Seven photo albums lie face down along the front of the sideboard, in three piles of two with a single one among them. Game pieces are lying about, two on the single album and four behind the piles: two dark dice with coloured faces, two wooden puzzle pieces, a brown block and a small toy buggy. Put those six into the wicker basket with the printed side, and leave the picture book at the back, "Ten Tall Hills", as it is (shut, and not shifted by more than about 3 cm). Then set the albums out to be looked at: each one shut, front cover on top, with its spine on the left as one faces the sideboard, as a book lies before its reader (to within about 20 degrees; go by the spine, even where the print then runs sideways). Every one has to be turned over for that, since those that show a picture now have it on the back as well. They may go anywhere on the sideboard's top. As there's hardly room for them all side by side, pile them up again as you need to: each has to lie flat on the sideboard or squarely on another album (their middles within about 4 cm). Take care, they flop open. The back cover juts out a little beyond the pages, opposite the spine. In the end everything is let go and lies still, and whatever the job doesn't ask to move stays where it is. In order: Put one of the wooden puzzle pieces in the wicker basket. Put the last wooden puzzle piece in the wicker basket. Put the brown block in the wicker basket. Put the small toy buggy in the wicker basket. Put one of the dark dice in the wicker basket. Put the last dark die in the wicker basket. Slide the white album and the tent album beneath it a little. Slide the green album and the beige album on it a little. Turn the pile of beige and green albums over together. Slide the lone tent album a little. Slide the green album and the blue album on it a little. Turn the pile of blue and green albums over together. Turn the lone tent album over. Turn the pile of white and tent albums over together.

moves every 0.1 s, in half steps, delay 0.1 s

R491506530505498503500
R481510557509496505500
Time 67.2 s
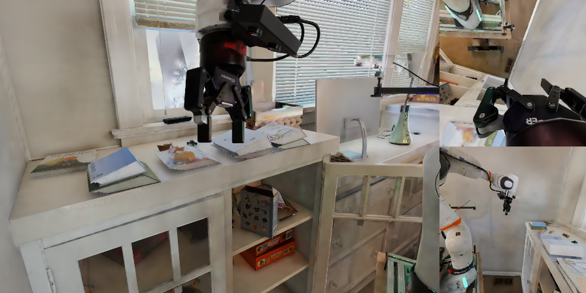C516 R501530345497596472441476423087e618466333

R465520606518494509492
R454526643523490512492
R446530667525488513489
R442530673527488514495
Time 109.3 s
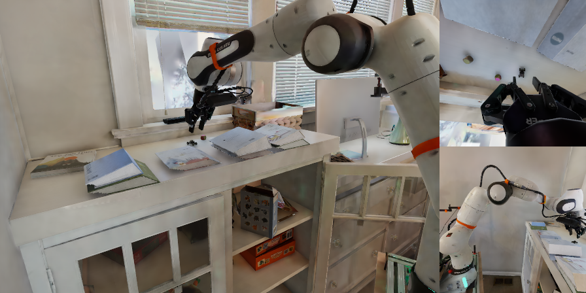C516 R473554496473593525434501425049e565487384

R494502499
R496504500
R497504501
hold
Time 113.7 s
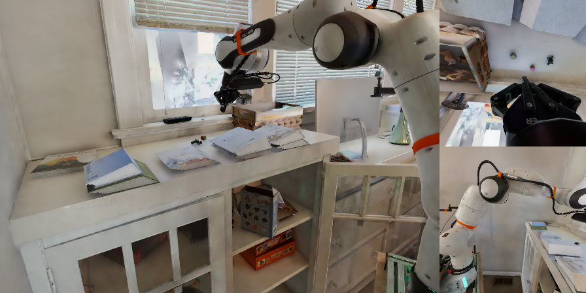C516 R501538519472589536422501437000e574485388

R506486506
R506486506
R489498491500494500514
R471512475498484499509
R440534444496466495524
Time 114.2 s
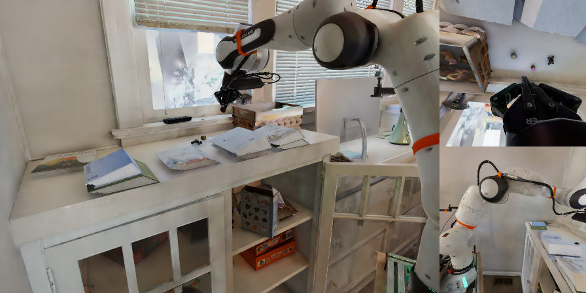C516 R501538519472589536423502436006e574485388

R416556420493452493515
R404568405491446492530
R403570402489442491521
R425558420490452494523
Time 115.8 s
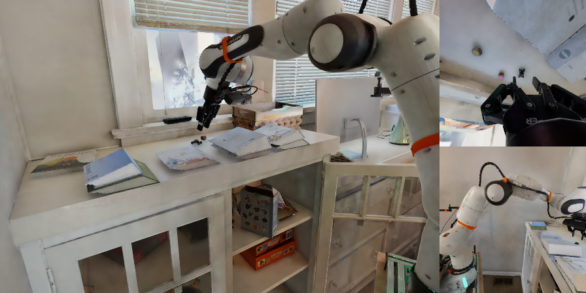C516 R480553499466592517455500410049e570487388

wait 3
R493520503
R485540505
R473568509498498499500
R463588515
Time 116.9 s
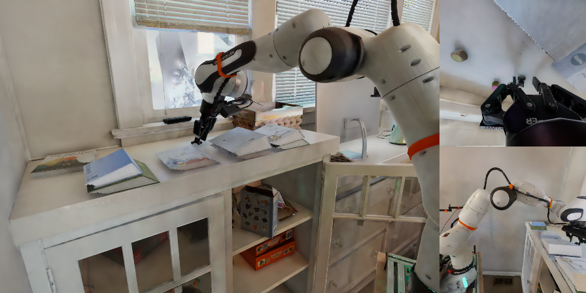C516 R476567499467594514457498410049e567492392

R485502517505500503500
R489496514505500503500
R490496513505500503460
R493500512505500503460
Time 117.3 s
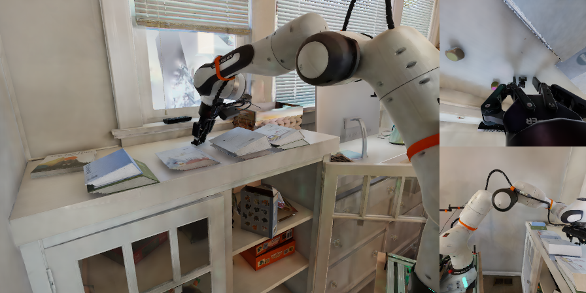C516 R475568500467593514457498410047e566494393

R494502510503502502460
R495504509502502501463
R495504504502500501473
R496502502502500501480
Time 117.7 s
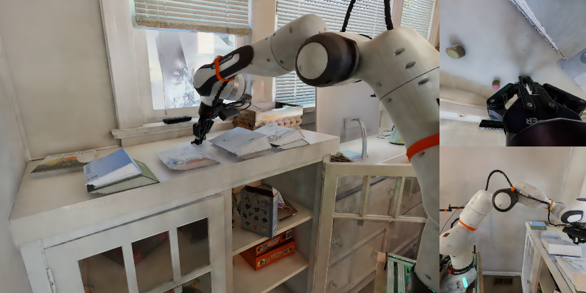C516 R474568501466593516457499410019e565494393

R498502499500500500480
R501502498500500500480
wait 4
R506470490
R511438483
R528392485500506500490
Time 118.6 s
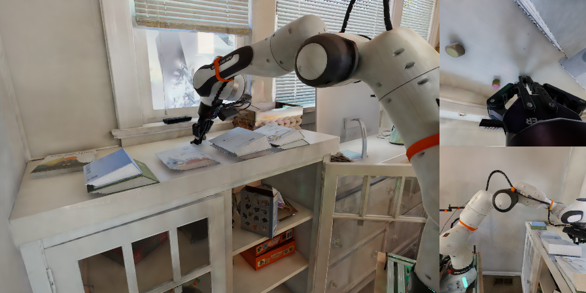C516 R474568501466592516457500410019e566494393

R548356487500510500490
R586354513500526500490
R618366540501538503490
R646394569502550504490
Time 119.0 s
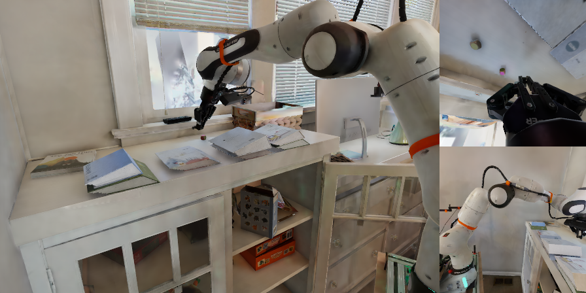C516 R478550504464591521452501412019e569489390

R661416586503556507490
R667432591503558507490
R663436594505560508490
R659442596509552505490
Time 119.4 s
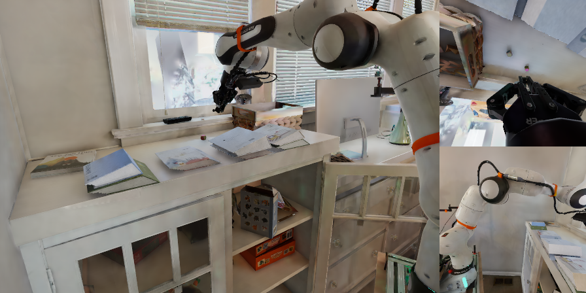C516 R500537519467589532431501427019e575485389

R655448598511546505490
R656462606513534501490
R656472613515526498490
R650490619517518496490
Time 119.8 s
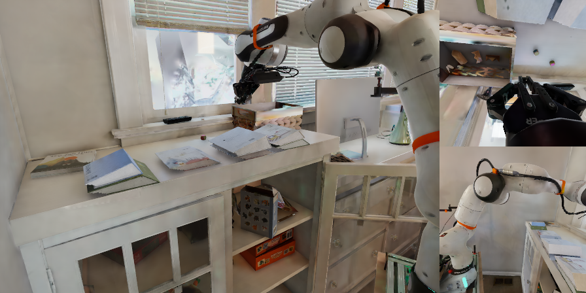C516 R524531534473586544418503443019e580485392

R642504623516512493490
R614530615513506494490
R588550609509504496490
R548580593504500500490
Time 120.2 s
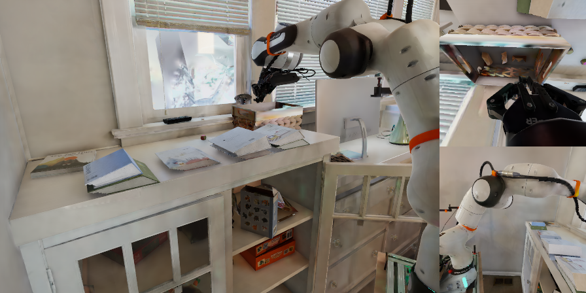C516 R546533550478583551414508450019e584491399

R518602584499498502490
R498610567
R491608556496498502490
R490582539
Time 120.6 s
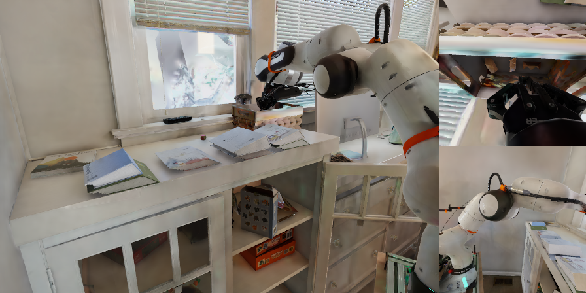C516 R551550559479584549414508450019e585502409

R495556527497500501490
R497520520
R500496514
R502484508
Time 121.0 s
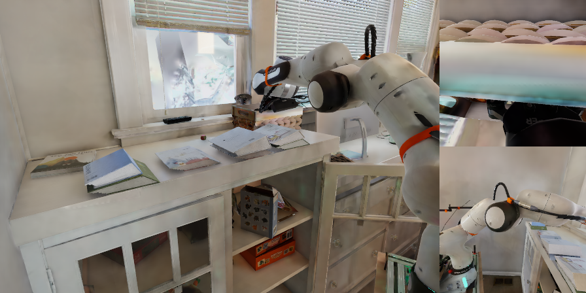C516 R549562563479585548414507449019e584510413

R504484505
R505486503
R506490501
R504492500
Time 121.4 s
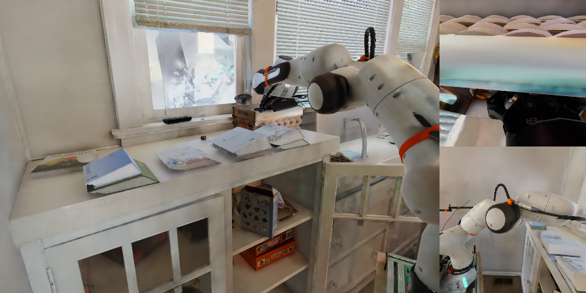C516 R549561564479585549414508449019e584511414

R504496498
hold
hold
hold
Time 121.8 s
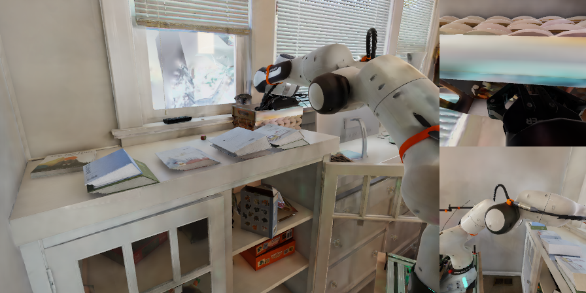C516 R550560564478585548414507449019e585511414

R498502499500500500516
R500502500501500498516
R500500500501500498516
R502500501501500498509
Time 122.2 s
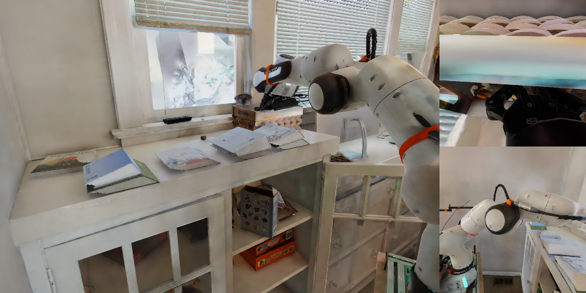C516 R549560564478585548414506449031e585511414

hold
hold
hold
hold
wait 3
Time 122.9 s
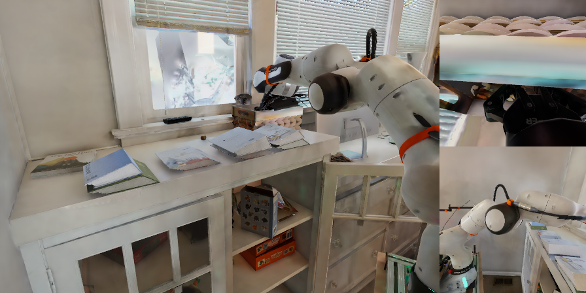C516 R550560564478585548414507449036e585511414

R503470492503500499500
R502440485506500499500
R505394470508502498500
R505358454510502499500
R491358431508502498500
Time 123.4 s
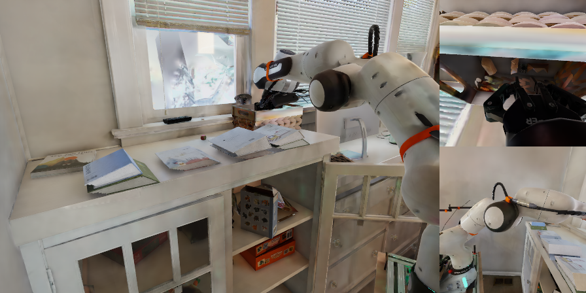C516 R550551564479583551414509449036e585508412

R477374415506502499500
R451414397
R428450388500502500500
R406484378
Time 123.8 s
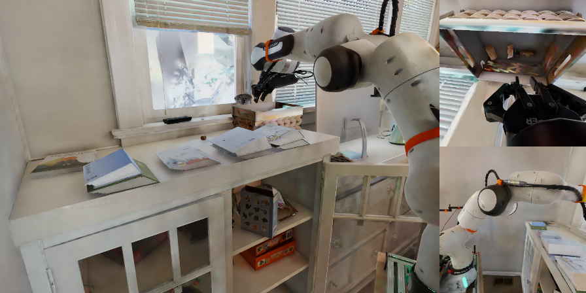C516 R544531555479581555414512450036e583495403

R392506370
R386524368
R387532371494500501500
R391546383491500504500
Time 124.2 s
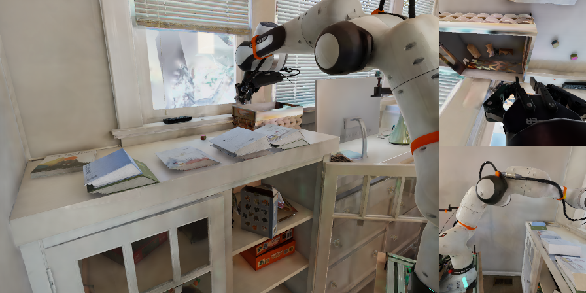C516 R524530540479581555415513450036e578487392

R394558394488498504500
R395572411488498504507
R393582422487498506507
R388588431486496508508
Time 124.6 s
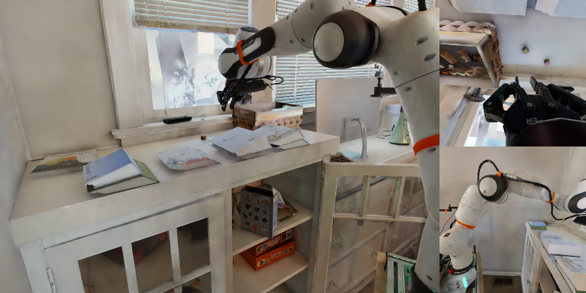C516 R504539525477583550415508447040e573484386

R382592439484496507500
R402578456487496506500
R422560470491498506500
R454532490494500506500
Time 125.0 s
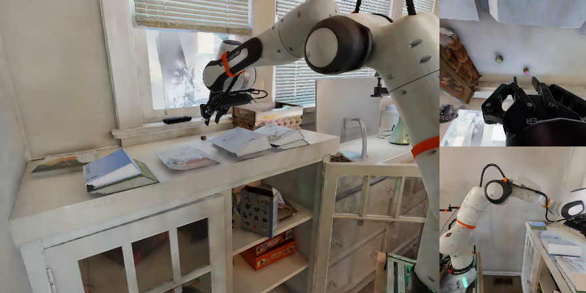C516 R487552515474587543417503444045e568487386

R477512500497502505500
R490500505499502506500
R495496504
R496496502
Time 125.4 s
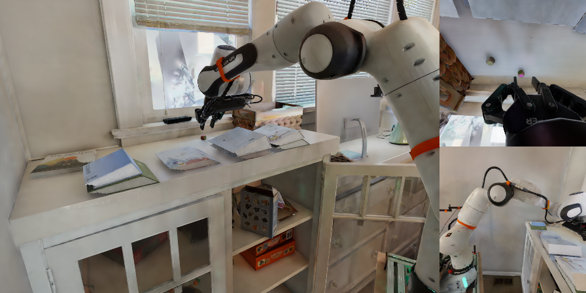C516 R483555514474587542417502444045e566489387

R496498502
hold
hold
R502502504
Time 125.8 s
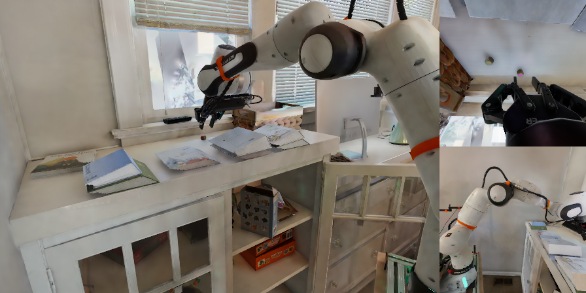C516 R483555514473587541417500445045e566489387

R502502504
hold
hold
hold
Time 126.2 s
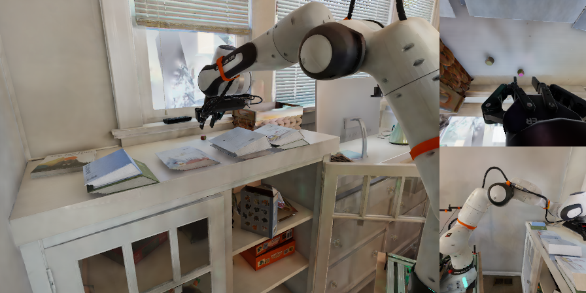C516 R483555514472587542416499445045e566489387

hold
hold
R495514509
R489530517
R484554530
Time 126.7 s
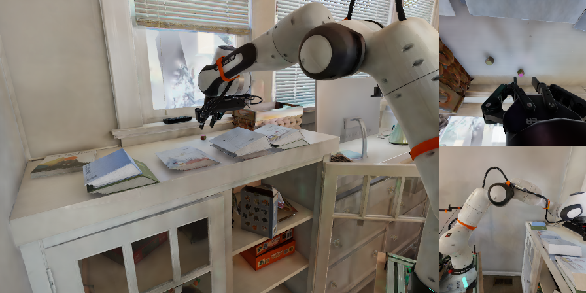C516 R483555515472587541417500445045e565490388

R478570540
R478568540
R475558536
R480532525
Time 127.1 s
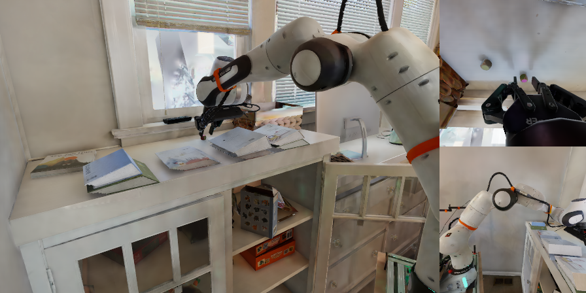C516 R481565519473587541417500445045e563495392

R484512514
R487498506
R490492501
R492494497499498502460
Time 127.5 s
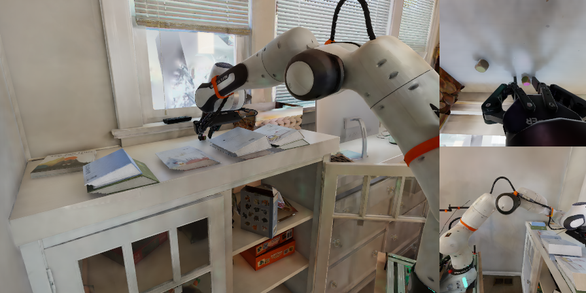C516 R480568522473587542417501445045e561500394

R495498497497500501460
R498500496497500501460
R499502497498500499467
R500502496498500499475
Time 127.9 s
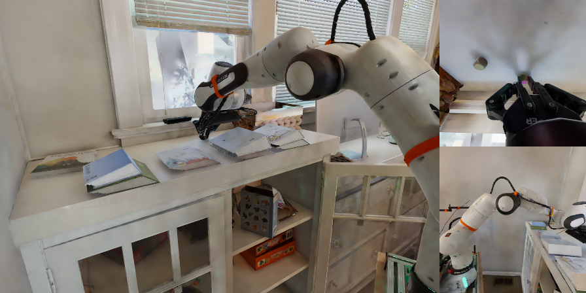C516 R479568522472586542417500445024e561500395

R502502497498500499475
R502502497498500499475
R502502497
hold
hold
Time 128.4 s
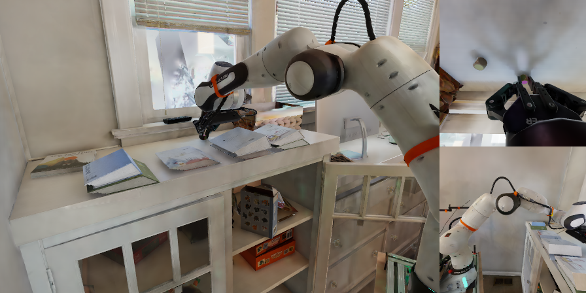C516 R479568522472586542417500445024e561500395

hold
R505470491
R509436485
R530390481
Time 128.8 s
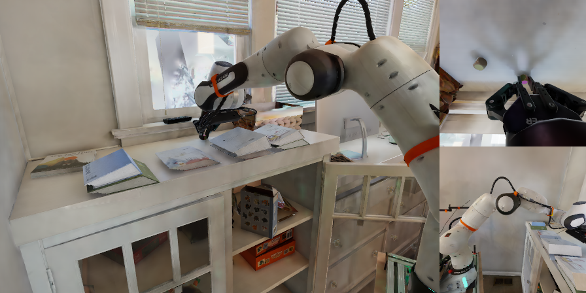C516 R479567521472587541417500444024e562499394

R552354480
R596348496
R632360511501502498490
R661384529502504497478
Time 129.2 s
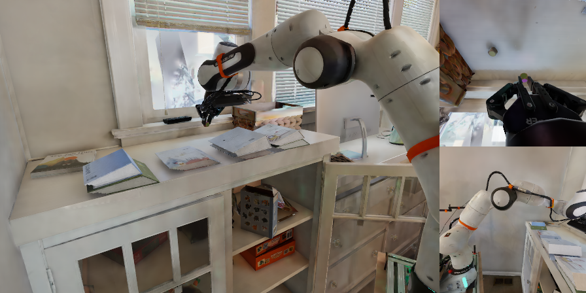C516 R485548521471586541417499445017e566493392

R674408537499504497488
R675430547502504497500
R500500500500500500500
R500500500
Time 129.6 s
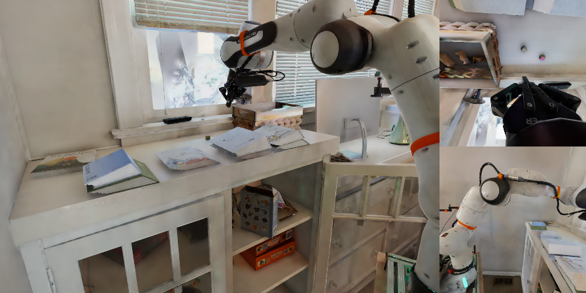C516 R509533529474586543415501447000e575487391

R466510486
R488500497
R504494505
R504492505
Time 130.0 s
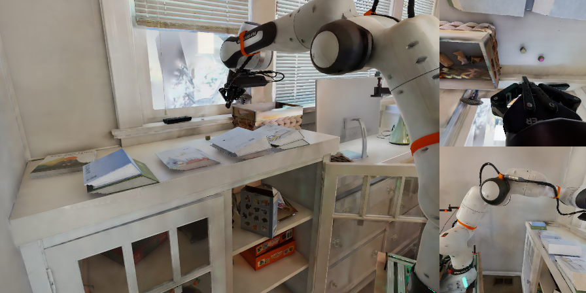C516 R507535528473587542417501445000e575487391

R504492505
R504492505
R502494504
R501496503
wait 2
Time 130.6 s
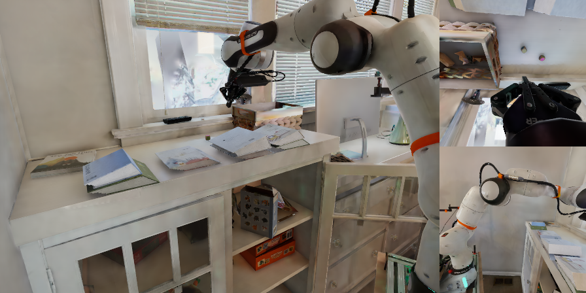C516 R507534528473587542416500446000e575487391

hold
hold
R475520487501514498514
R452542475500524500512
R418578454498540499530
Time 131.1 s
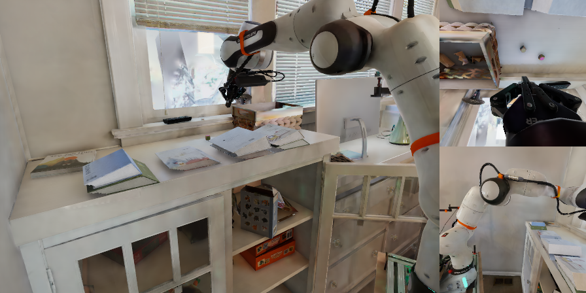C516 R506535528474587543415500448007e573488391

R395608442498550496521
R398622449499550494533
R408624462500546496524
R444614499502534497517
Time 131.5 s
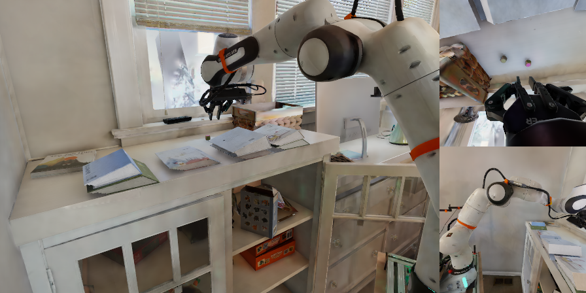C516 R489549518483588545405498468035e565490388

R475602529502522497508
R497578547504514498500
R505560553505508496500
R503534542504504498500
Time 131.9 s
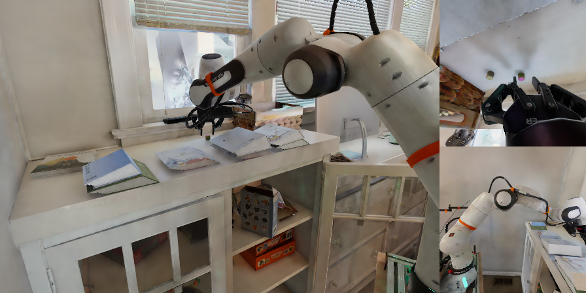C516 R483564518489588545402499479047e558497389

R501516529
R499506521
R499502513
R500504512
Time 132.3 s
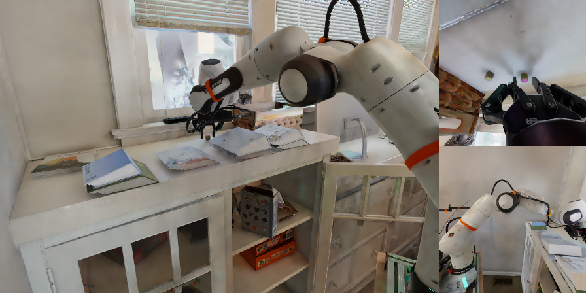C516 R484567521490588547402500479047e557500391

R503506511
R504508509
R501506506
R501504503
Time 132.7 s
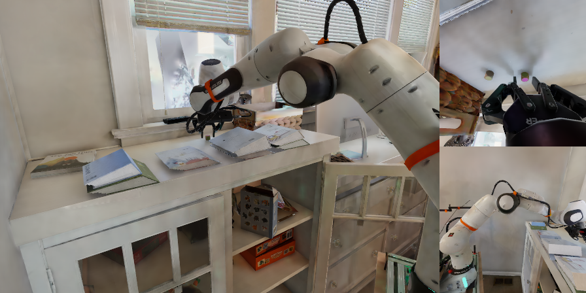C516 R484567522490588547402500480047e557501392

hold
hold
R500498496
R502498497
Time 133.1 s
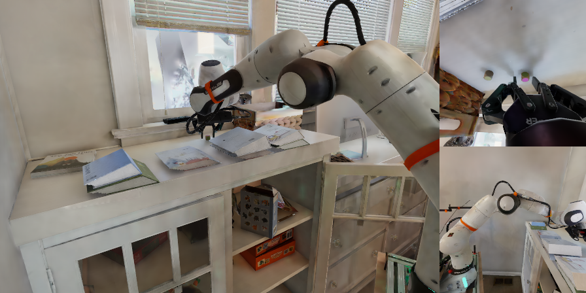C516 R483567523490588547402500480047e557502393

R502500497
R502500497
R502500497
R502500497
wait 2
R500502493
R500506488497498501500
R500506488
R500506488
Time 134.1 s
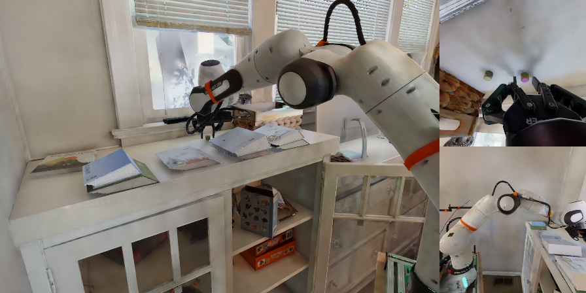C516 R483567522490588547402500480047e557502392

R504504490
R505504491
R505504491498498499460
R505504491498498499460
